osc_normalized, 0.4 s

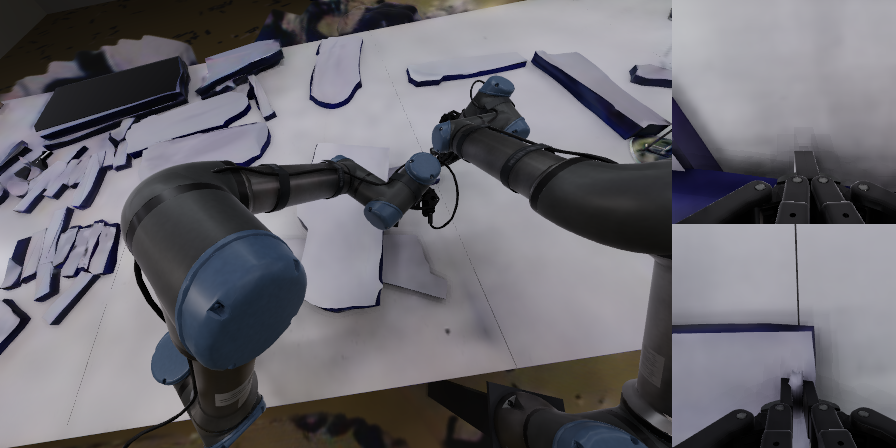R 736 -161 31, -9 28 -95, 29 -91 -30, 9. L 505 -12 26, 14 18 -97, -99 -8 -15, 0. Camera 77 4 747, 45 19 -87, 21 -97 -10

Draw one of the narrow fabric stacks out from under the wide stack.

[0.009, -0.039, 0.002, 0.000, 0.000, 0.000, 1.00, 0.004, -0.002, 0.010, -0.003, -0.002, 0.000, 1.00]
